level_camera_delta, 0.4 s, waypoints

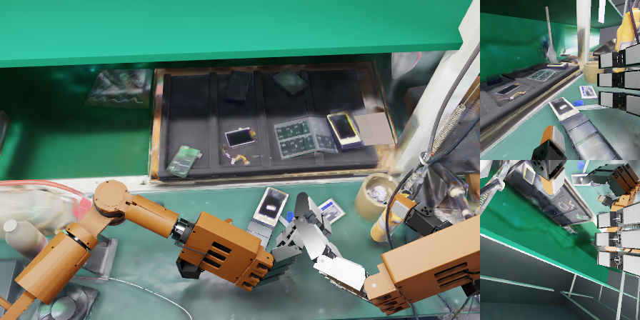R 205 558 275, -6 21 98, 93 36 -2, 85, tips -131 -41 141, -189 -137 129, -165 -167 127, -139 -192 114. L 13 844 370, 11 40 91, 92 -39 6, 90, tips -131 49 137, -182 149 122, -158 179 122, -130 203 111. Camera 938, 0 84 54, 100 0 0

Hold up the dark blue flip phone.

R484483506500504508499t500500500i500500500m499500500r500500500 L516502499506510503499t500501499i500500500m500500500
